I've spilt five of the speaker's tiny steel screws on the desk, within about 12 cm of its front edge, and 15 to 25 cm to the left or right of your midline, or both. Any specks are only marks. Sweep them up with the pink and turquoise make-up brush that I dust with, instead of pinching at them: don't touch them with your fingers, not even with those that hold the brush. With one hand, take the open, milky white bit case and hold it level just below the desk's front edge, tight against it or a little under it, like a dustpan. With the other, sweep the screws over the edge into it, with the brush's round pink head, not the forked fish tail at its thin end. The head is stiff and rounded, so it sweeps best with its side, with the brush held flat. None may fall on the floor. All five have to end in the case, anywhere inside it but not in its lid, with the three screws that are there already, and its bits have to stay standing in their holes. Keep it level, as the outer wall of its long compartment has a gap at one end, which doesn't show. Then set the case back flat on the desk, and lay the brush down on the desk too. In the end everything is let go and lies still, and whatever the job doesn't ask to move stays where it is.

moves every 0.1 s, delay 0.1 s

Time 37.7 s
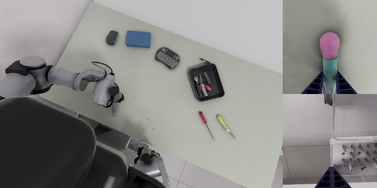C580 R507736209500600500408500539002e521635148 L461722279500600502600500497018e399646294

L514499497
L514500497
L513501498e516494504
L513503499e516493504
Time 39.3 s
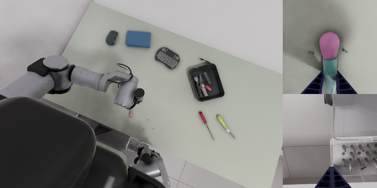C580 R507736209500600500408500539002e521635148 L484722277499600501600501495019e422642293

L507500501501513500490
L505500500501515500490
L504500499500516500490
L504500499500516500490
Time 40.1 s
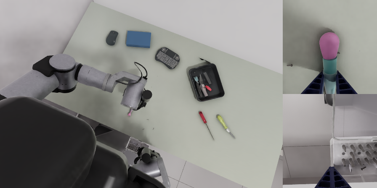C580 R507736209500600500408500539002e521635148 L489722276500600502588501453018e429637292

L504503498500516501490e509491500
L503502498500515500490
L502501498500515500490
L502500497500516500490
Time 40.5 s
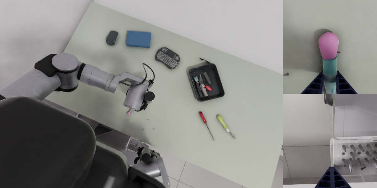C580 R507736209500600500408500539002e521635148 L491722276500600502575501434018e433634292

L503500496500516500490
L503500496500515500490
L503500495499515500490
L503500496499516501490
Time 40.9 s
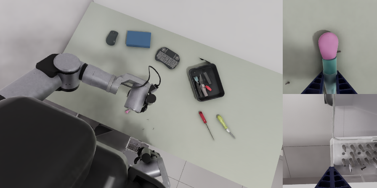C580 R507736209500600500408500539002e521635148 L493722275501600502557501418018e435633292

L501500497500508500490
hold
hold
L500501500
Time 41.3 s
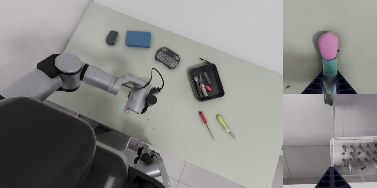C580 R507736209500600500408500539002e521635148 L493722274501600501548501413018e436632292

L500500500
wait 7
L499494502500499500490
L497487503500497500490
L495490502500491500490
L493496500500486500490
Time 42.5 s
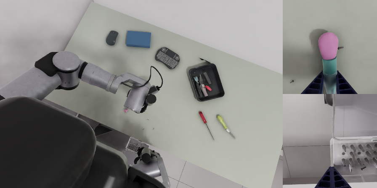C580 R507736209500600500408500539002e521635148 L492720275501600502553501415018e434632293

L490500499500484500490
L489500500500483500490
L489500500500482500490
L490499500500482500490
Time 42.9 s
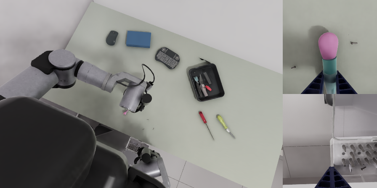C580 R507736209500600500408500539002e521635148 L488719275500600502573502431018e430633295

L490499499500483501490
L489500500500483501490
L489500500500482500490
L489500500500482500490
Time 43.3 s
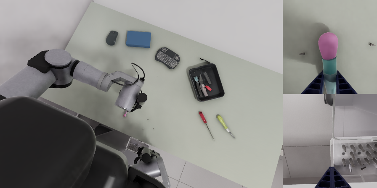C580 R507736209500600500408500539002e521635148 L483719275498600502589503454018e426635296

L490499499500483500490
L490499500500482500490
L490500500500482500490
L489500500500482500490
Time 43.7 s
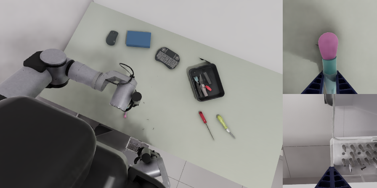C580 R507736209500600500408500539002e521635148 L478719275497600502598503480018e420637297

L489499499500483500490
L490499500500484500490
L493502500499488500490
L496505500500492501490
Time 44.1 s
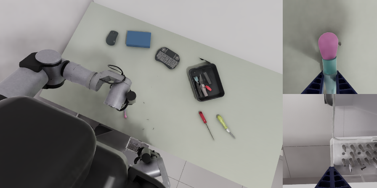C580 R507736209500600500408500539002e521635148 L474719275497600501600503505018e416639297

L499506500500496501490e502497501
L500506499e504496502
L500505501
L499504500
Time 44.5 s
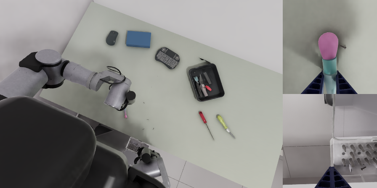C580 R507736209500600500408500539002e521635148 L473721275496600501599504510018e415639298

hold
hold
L501500500500500501514
L501500500500500501507
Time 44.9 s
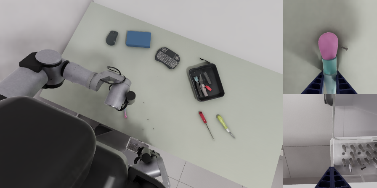C580 R507736209500600500408500539002e521635148 L473722275495600501599505510019e415639297

hold
hold
hold
hold
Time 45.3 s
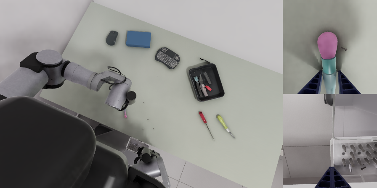C580 R507736209500600500408500539002e521635148 L473722275495600501599505510025e416639297

hold
L500500501504500500500
L500499501507500500500
L500499499512501500500
L500499500516501500500
L500499498517502500500
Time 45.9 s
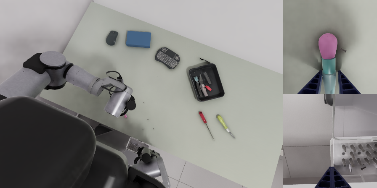C580 R507736209500600500408500539002e521635148 L473722276494599515599504511025e420639296

L500499500518502500500e524495492
L500498499518501500500e527493490
L500498502518502500500
L499499501513501500500
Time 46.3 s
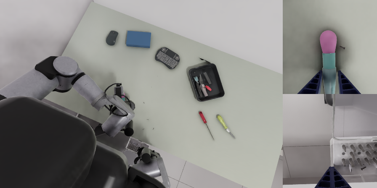C580 R507736209500600500408500539002e521635148 L473721276495591540599501511025e429639291

L499500501510500500500
L500500501505500500495e509497495
L500501500501501500495e505496500
L501500502
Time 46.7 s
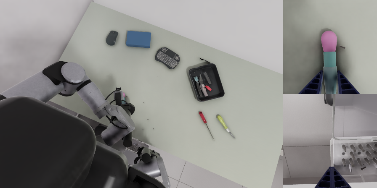C580 R507736209500600500408500539002e521635148 L473721276495586550600500510022e434639287

hold
hold
hold
L500500501500500500489
L500500501500500500489
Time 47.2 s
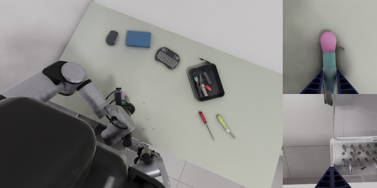C580 R507736209500600500408500539002e521635148 L473721276495586550600500509020e434639288

L500500500500500500492
L500500500500500500492
L500500500500500500492
L500500500500500500482
hold
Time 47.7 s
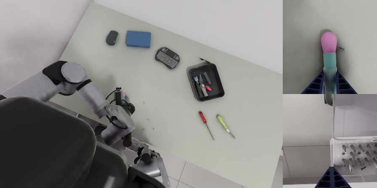C580 R507736209500600500408500539002e521635148 L473721276495586550600500509018e434639288

hold
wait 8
R501500502
R503500503 L500501500499500500490
R502500503
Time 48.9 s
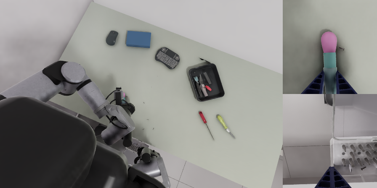C580 R507736209500600500408500539002e521635148 L473721276496586550600500509018e434639288

R504500503 Le503495502
R504500504 L499501499e503495502
R503500503 L499502499
R503500503 L499502499
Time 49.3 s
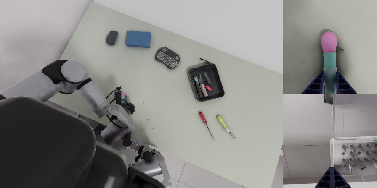C580 R508736211500600500408500539002e522636149 L473721277496586550600499509018e434637288

R500500500 L500500500
hold
hold
hold
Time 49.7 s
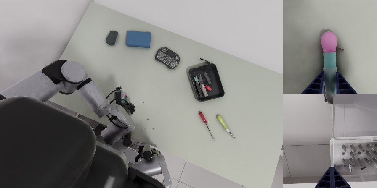C580 R509736211500600500408500539002e522636150 L473721277496586550600500509018e434638288

hold
hold
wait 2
L501500500499501498490
L503501500498502496490
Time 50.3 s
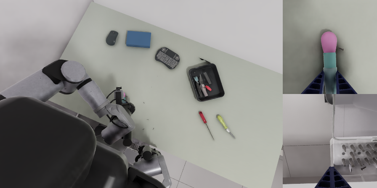C580 R509736211500600500408500539002e522636150 L473721276496587550600499509018e434637289

L507501501499505497490
L510500500500508499490
L511499499500509499490e507490502
L511498499500508499490e507491502
